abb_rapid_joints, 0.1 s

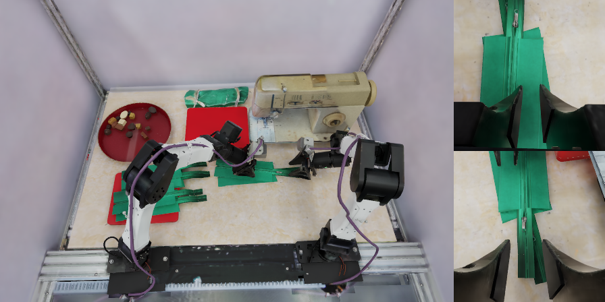R joints -13 101 51 -46 -65 -97, 287 -232 48, 16 90 -41, 98 -18 -1, 41. L joints -43 120 79 -15 43 39, 286 -90 40, -16 -79 -59, -99 13 9, 22. Camera -168 6 954, 51 0 -86, -4 -100 -2
T_ROB_R: MoveAbsJ [-13.4,101.4,51.3,-45.7,-65.1,-97.2], vmax, fine, tool0;
T_ROB_R: g_MoveTo 41.3;
T_ROB_L: MoveAbsJ [-42.8,120.2,79.4,-14.5,43.1,39.2], vmax, fine, tool0;
T_ROB_L: g_MoveTo 21.7;

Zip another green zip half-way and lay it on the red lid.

T_ROB_R: g_MoveTo 42.5;
T_ROB_L: MoveAbsJ [-46.0,124.3,86.4,-9.7,42.1,36.1], vmax, fine, tool0;
T_ROB_L: g_MoveTo 22.0;
